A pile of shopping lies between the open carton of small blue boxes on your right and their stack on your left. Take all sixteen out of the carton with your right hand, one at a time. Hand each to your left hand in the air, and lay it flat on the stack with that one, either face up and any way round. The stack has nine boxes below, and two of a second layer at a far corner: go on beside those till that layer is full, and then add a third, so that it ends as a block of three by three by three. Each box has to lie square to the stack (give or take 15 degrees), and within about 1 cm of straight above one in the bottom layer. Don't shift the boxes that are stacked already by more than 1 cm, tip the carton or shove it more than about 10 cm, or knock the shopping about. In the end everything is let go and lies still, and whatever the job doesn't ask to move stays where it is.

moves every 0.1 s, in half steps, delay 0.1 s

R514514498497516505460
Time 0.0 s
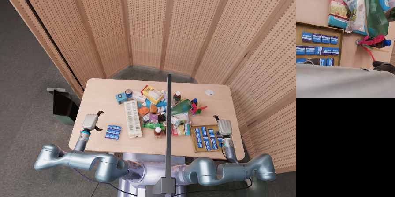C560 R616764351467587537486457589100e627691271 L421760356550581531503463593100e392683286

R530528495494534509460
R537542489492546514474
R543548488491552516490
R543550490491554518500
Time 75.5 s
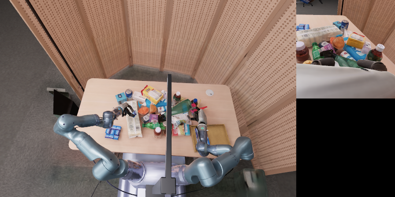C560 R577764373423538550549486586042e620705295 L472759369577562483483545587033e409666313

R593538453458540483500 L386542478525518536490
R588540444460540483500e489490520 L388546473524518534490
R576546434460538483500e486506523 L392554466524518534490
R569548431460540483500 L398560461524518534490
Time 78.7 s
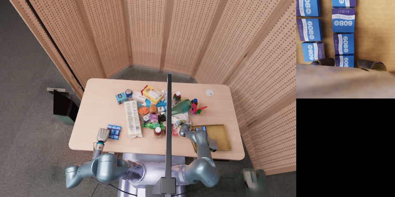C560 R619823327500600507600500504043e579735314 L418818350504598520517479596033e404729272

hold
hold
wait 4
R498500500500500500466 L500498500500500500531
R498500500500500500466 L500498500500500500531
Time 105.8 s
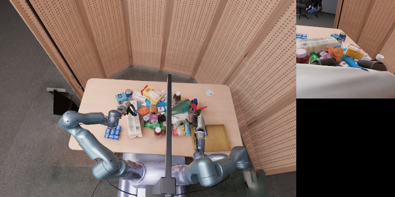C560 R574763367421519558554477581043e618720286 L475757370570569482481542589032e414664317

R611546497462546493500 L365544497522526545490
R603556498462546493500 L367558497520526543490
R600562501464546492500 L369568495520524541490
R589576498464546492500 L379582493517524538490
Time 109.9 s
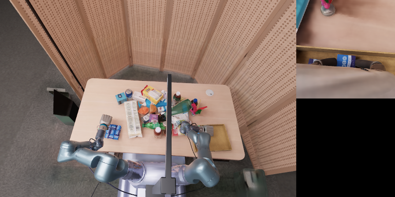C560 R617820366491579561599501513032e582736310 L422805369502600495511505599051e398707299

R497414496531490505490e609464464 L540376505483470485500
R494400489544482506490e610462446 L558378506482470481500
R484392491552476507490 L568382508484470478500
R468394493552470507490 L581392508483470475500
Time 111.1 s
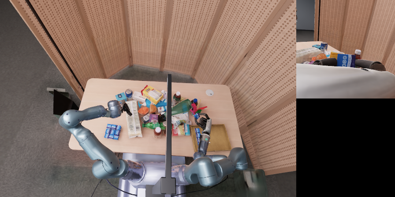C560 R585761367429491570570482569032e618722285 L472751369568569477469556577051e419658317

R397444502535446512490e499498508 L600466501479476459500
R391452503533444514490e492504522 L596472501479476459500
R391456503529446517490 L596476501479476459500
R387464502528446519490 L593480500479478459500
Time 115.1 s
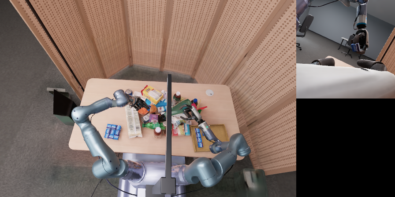C560 R557748365401489488493460591043e618705299 L498744375587542475486571569033e422668326

R597538487493512446500 L412528520530524531490
R595542487493512446500 L408536510530526533490
R595544485491514449500 L408540506532526533490
R591550484491514449500 L408546494532526531490
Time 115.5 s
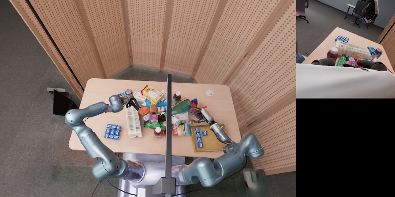C560 R574755363403523495487467594043e621691294 L482749378571564472485553584033e418666322

R589554484493512448500 L406552486532526531490
R585558485491512451500 L406564472532526533490
R583562485491514451500 L410570463532524533490
R575568487491514449500 L420578451530522531490
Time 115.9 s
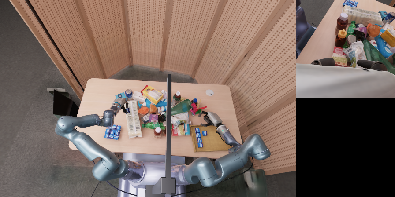C560 R594768360422562501484479596043e622683291 L461761376546587481494524597033e407673313

R571572485491514451500 L426582448530520529490
R561578487492514453500 L437588442529516525490
R554584486492516453500 L444592439529514525490
R543590488492516455500 L456602437529514523490
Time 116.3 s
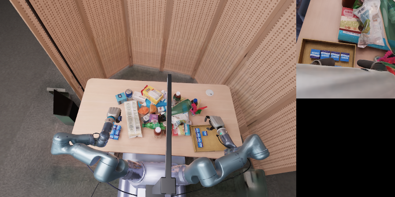C560 R609783358453588503486489598043e622687292 L446777367524597498506501600033e397695300

R535590492494514454500 L459612440529512525490
R522590496494514456500 L473606452522508522490
R516588497495514458500 L486594466519506517490
R504568499497510472500 L495566485514504512490
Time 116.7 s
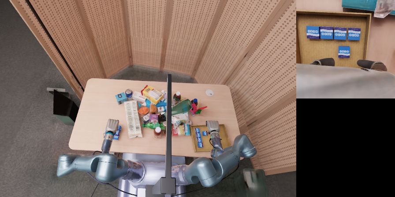C560 R616802356488599501492498600043e619703297 L439798357508598516515483597033e398718283

R498546500499508482500 L498548490508502509490
R502520502500504490500 L502520500
R498506500 L500508498
R504498501
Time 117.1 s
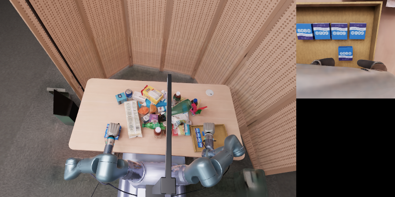C560 R616811356500600500496500600043e614715300 L439806356504598521517479596033e402727280

hold
hold
R504516499 L500514498
R504534499 L500526498
R499552496 L502534498
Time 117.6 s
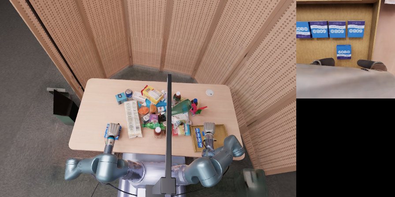C560 R617812357500600501497499600043e613717300 L438808355504598521517479596033e403728280

R497556496 L502538500
R497542494 L504530501
R497528494 L505518503
R500514498 L505508507
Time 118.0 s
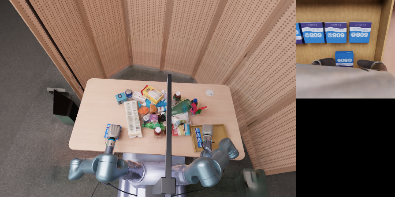C560 R617821356500600500497500600043e610724298 L438814355504598521517479596032e406732281

R497510496 L503504508
R500506498 L503500506
R500504498 L503500504
hold
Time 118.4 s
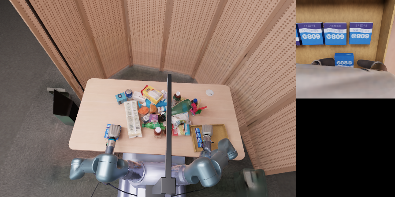C560 R617823356500600500496500600043e609725298 L438815356504598521517479596032e407732281

hold
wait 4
R500500498500500500465 L500498500500500500531
R500500498500500500465 L500498500500500500531
R500500500500500500486 L500476502498500498517
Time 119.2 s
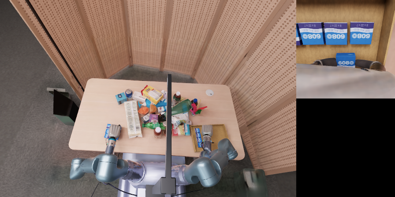C560 R617823356500600500497500600032e609726298 L439815356504598521517479596036e407733282

R500500500500500500486 L500456502497500496505
R498478500500500502486 L506420511495498485500
R498456500 L511396514490498475500
R497418509509494519490 L521378529485496472500
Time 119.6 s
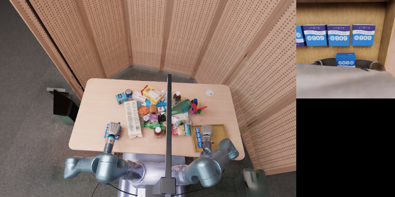C560 R616821355499600499496501600031e611722298 L441804357512598517515481597051e401723283

R490394510515490536490 L533378537481494471500
R487382506515488538490 L554382543477492463500
R468384506516486542490 L563390546473492464500
R453390508518484544490 L577400543471490464500
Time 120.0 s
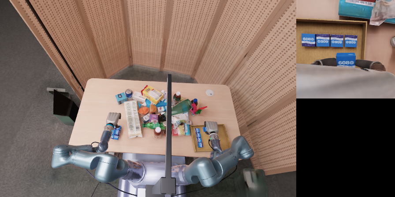C560 R611799357471595508492489599031e620705295 L449780365534594503505494600051e395701293

R443398510518486542490 L585408542469488465500
R427408513516486542490 L593426532469486463500
R418412517518486544490 L594434528469484465500
R409424516518486544490 L592450516469482465500
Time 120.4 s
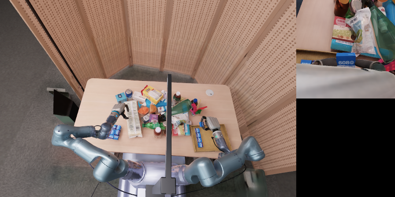C560 R600781359443581514489476596031e623693291 L464765371556582490497514599051e401681308

R403432515518486546490 L594454512469482465500
R393442517518486546490 L590468502467480465500
R391448517518486546490 L589470500469480465500
R387456518519486547490 L586480491469480465500
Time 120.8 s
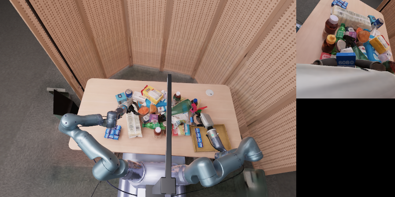C560 R576765362416551516492458590031e622698292 L485756374579558482490542590051e412671318

R383460519518486546490 L587486489467478465500
R379466515517486548490 L583492485467478465500
R379468515519488547490 L581494486469478465500
R384476512518488544490 L576500484467478465500
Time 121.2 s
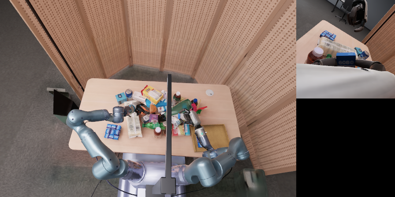C560 R552758366402517511500446584031e616714296 L502753372594531486490564576051e417673324

R392480509516488542490 L576502484467476465500
R412486507511492528490 L573502485480484479500
R426488505507496517490 L569506486492496491500
R452488504503498508490 L552504493
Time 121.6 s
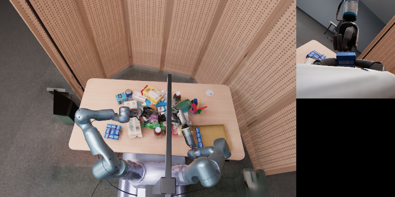C560 R532755367400492505509440579031e603731300 L517753369599511496494578562051e422680329

R466492504 L533506494
R485496505 L514504500
R494498501 L506502499
hold
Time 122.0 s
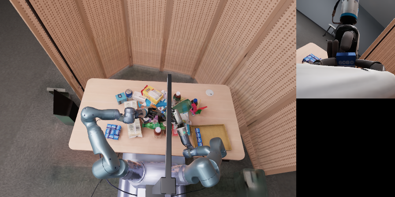C560 R526754368401490504510439579031e599733302 L524753368599510495495578562051e426683333

hold
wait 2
L500500500500500502460
L500500500500500502460
L500500500500500500484
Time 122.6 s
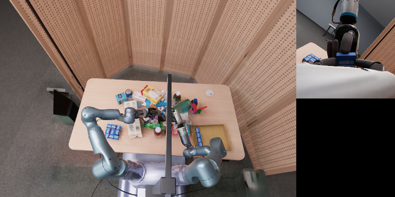C560 R526754368401490504510439579031e599733302 L524753368599510495495578562033e427683333

L498500500500500500485
L498500500500500500485
L498500500498500500485
R500500498500500500524
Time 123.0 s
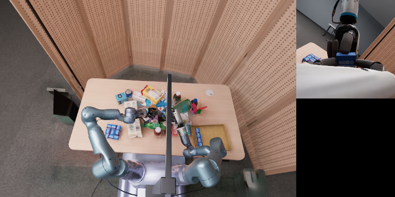C560 R526754368401490504510439579031e599733302 L524753368599510495495578562032e427683333

R500500500500500500524
R500500500500500500512
R500502500500500500505
hold
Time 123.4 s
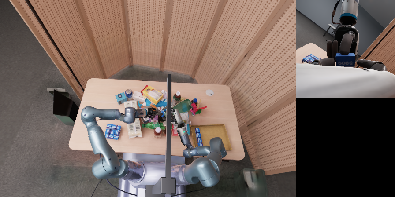C560 R526753368401490504510439579042e599733302 L523754368599511495495578562032e427682333

hold
hold
R520504500496504501500 L482498501502502502490
R541506501494506499500 L462496503505502503490
R572510507475520498500 L428498509515506516490
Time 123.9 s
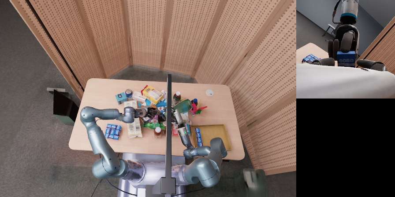C560 R528754368401489506511440579042e601732301 L521753368599511495494578563032e425681331

R592512512459534497500 L407500514525514528490
R600516517453538496500 L394502521529514536490
R601518519451538497500 L390504520529514536490
R600522515450536495500 L389510516531516537490
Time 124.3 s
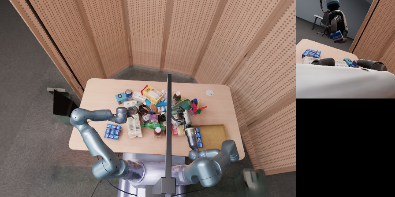C560 R546756371405498530528463589042e612723296 L503753371594533489487563576032e418674325

R599524511452536492500 L387514516529514538490
R600528503454536490500 L388522508527516538490
R599530497453536488500 L385526504529516538490
R597536485453536486500 L385534494527516538490
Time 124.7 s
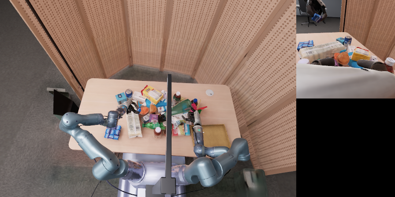C560 R567762372416519551550491586043e618710295 L480756374580559489483540590032e411670317

R591540474453538486500 L386538490527514538490
R582548461454538484500 L391546481525514538490
R575552454456536481500 L394554472525516538490
R567558445456536481500 L402566463523516539490
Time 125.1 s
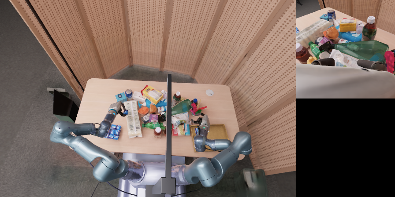C560 R585771366435547560571511569043e616702301 L457764373558581495486516598032e402676308

R559562441456536479500 L405572456523516539490
R548570439457538477500 L420582451523518537490
R542574438459538477500e447556542 L420592451523516537490
R532582439461538476500 L438602450520516535490
